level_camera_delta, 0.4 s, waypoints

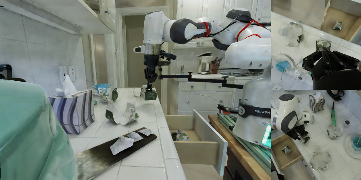R 72 130 687, -5 98 19, 26 19 -95, 2. Camera 450, -1 21 98, 100 2 0

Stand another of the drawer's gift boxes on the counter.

R476521511503496501498
